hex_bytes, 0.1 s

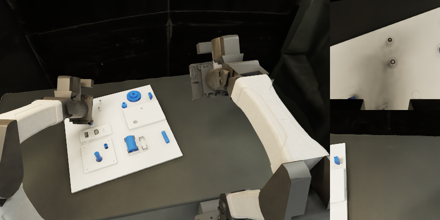R 135 512 487, -13 71 70, 98 0 18, 74. L -282 668 495, 2 78 62, 100 0 -4, 10. Camera 716, 0 77 64, 100 0 0

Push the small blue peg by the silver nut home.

8008008008008008000087FE7FA804800800800FFF
